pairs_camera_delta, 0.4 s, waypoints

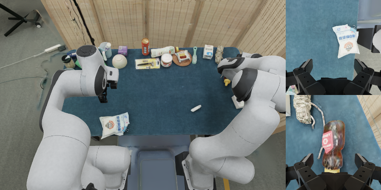R 627 -155 1161, 15 7 99, 94 31 -16, 85. L -189 -8 866, 2 45 89, 0 89 -45, 85. Camera 1088, -2 -42 -91

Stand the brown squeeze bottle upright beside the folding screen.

R: position x=+13 y=-11 z=+68 rotation rx=+0.1 ry=+1.4 rz=+3.0
